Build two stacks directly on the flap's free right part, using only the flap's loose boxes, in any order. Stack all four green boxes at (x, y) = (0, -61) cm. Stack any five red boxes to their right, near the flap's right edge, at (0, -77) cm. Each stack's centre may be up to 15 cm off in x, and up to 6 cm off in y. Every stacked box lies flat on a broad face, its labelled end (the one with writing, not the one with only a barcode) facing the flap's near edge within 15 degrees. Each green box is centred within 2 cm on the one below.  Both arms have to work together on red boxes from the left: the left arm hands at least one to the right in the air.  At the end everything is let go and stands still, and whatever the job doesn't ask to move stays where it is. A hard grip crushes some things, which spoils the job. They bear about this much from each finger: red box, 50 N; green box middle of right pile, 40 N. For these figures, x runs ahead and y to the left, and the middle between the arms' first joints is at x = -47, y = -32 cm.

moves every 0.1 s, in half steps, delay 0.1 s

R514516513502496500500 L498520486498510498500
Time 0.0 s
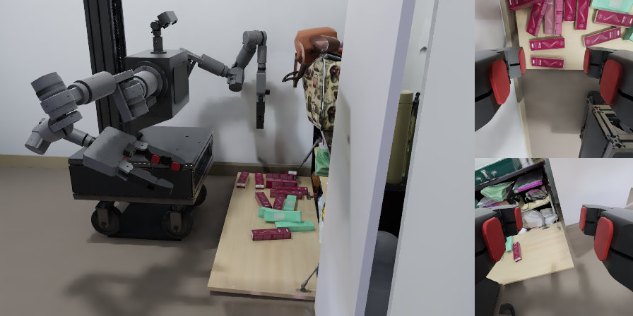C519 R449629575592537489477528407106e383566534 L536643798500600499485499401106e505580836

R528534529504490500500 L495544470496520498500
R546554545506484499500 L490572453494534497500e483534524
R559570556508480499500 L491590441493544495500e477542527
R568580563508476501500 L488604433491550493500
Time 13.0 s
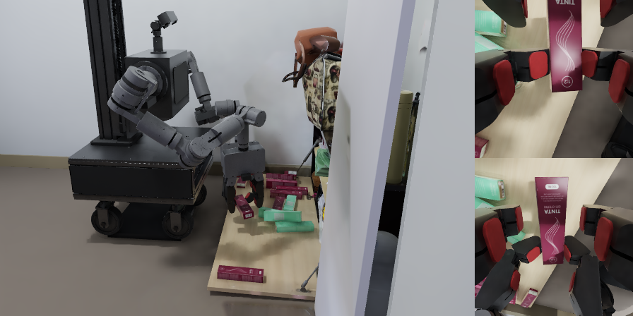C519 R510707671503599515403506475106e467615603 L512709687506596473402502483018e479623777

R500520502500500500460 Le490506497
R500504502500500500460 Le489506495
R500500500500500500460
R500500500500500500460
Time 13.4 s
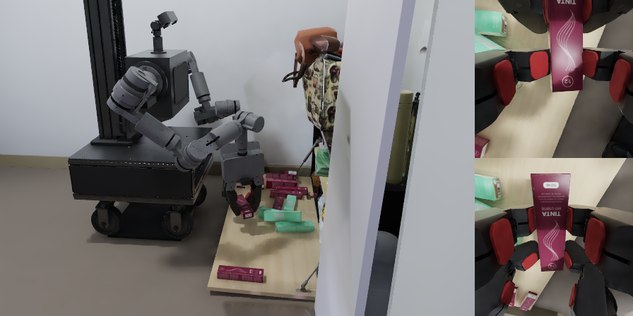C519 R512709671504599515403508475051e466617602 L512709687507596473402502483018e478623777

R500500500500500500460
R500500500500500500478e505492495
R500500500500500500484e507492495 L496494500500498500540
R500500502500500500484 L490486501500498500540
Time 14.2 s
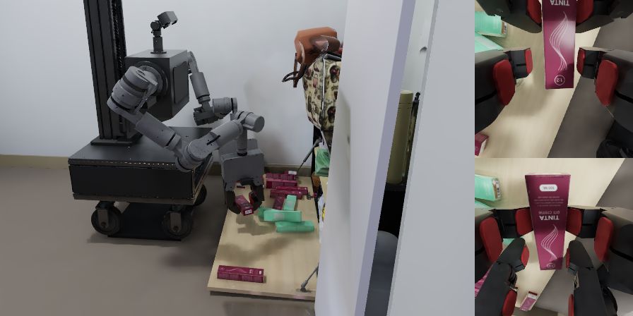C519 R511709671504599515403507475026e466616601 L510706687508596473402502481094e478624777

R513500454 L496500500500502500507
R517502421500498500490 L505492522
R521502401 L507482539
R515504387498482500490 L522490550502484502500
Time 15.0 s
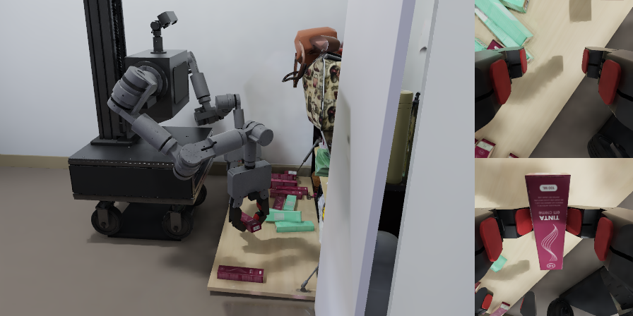C519 R515712632498599513417505444026e462612578 L518705700511597479412500452106e478624779

R491512392498448502490 L548516517506450503500
R493512390496446502490 L550516516504448504500
R495512390496446500490 L550516516505448505500e528466483
R495512390496448500490 L546514515505454505500e543456491
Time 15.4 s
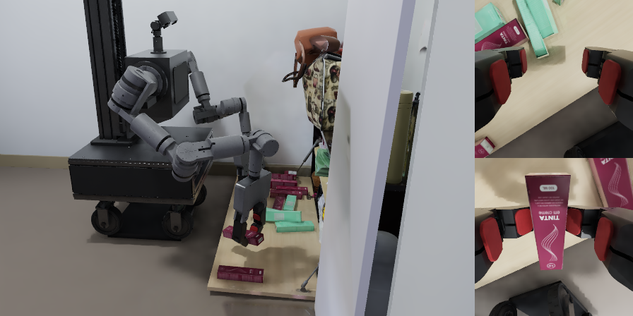C519 R513714609492599509446503416026e461608570 L529709705514598489438500422106e480620773

R493514392496448502490 L540510511504460504500
R495512402496452502490 L527508509502472502500
R498508412498458500490 L519504504500482502500
R499506438498470500490 L508502503500492502500
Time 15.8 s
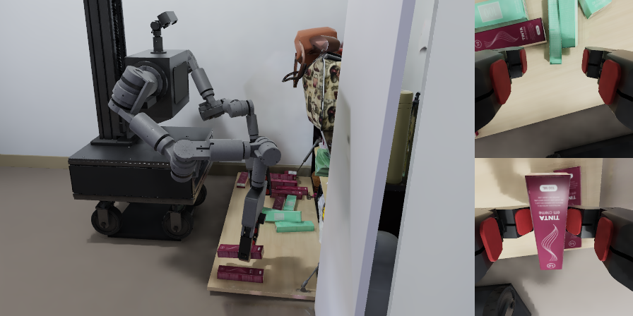C519 R512717588489599503480501402026e460605565 L535711706514599493457500410106e486613772

R499504458498482500490
R500502480500492500490
R499500494
hold
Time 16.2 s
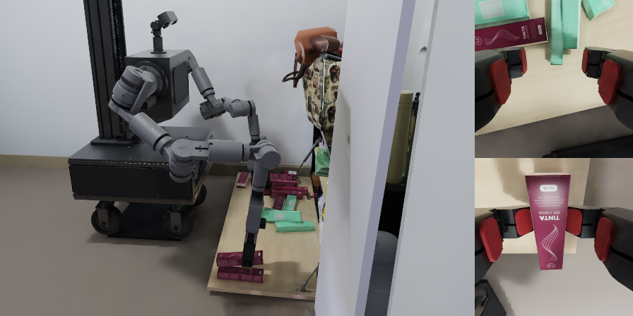C519 R511718582488599501489499401026e460604563 L536711707514599494458500409106e487612772

hold
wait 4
R500518500501500506490 L498524496
R500534500501500512490 L495548493
R502530502501500510490 L495544495
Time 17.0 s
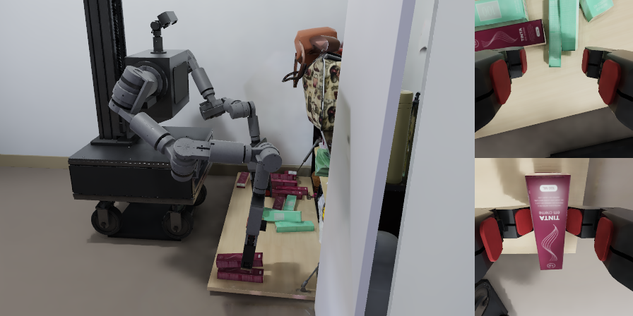C519 R511720581485599502488500401025e461603565 L536714706514599493457500410106e486613771

R500524500 L498532496
R502512504 L500516498
R500504502
hold
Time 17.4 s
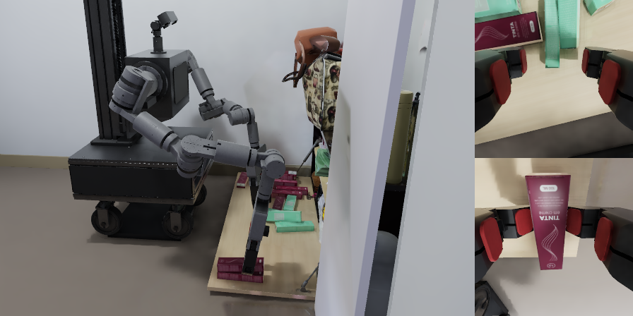C519 R512724582482598502488500401025e465603570 L535720705514599493457500410106e486613771

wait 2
L500512500
L500524500
L500530500
L500528500
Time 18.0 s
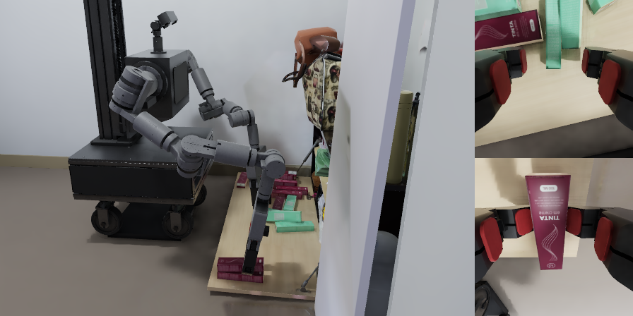C519 R512724582482598502488500401025e465603570 L535723705514599493457500410106e485613771

L500526498
L498524498
R500500498500500500540 L498512500500500500460
R500500498500500500540 L500502500500500500460
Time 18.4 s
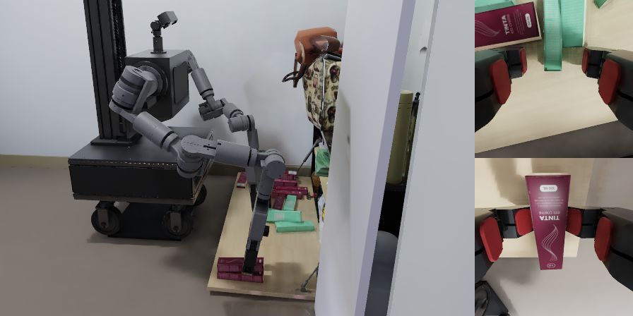C519 R512724582482598502488500401026e465603570 L535728705514599493457500410056e485613771

R500500500500500500540 L502500500500500500460
R500500500500500500540 L502500500500500500460
R500474500500500500540 L500500500500500500483
R500448500500500500517
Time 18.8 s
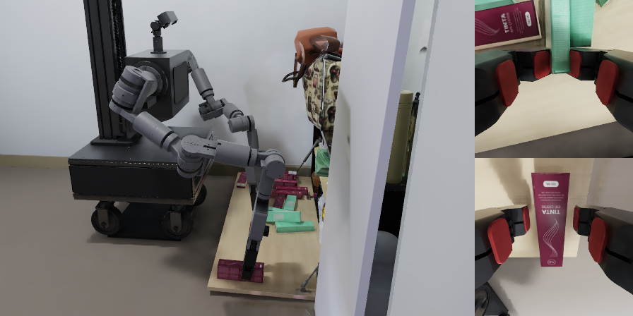C519 R511722582482598502488499401104e465602570 L535729705514599493457500410003e486613771

R512432533506504497500 L500474500
R526424563513508492500 L500448500
R535442591521510489500 L491424493487500506498
R544462614527512487500 L482408484471498511498
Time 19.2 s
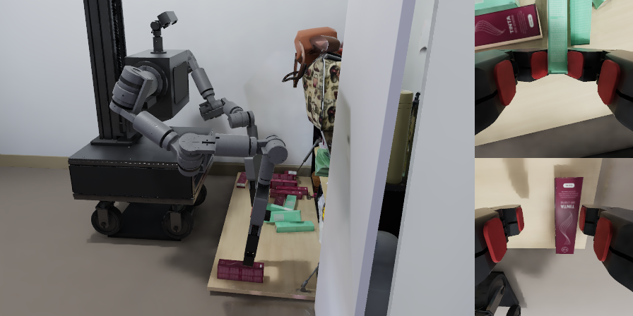C519 R517708595487599512484509402106e464601567 L534718703512599489457495410003e486615776

R546468617527514487500e486526504 L473432473455498515498
R544468618527512487500e487530508 L466468472450498520498
R544468620526512485500 L464474472446498520498
R544468616525512487500 L466464464444498521498e466542603
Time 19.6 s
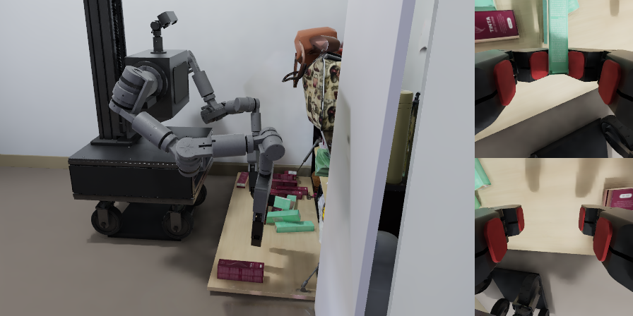C519 R527701619500595531476530408106e462605567 L528707698500589455461459418002e484624795

R544468618527512487500 L466464468450498520498e467530582
R544468622527512487500 L471464473454498517498
R544468620527512487500 L480474480467498512498
R544468620527514487500 L484482486479498509498
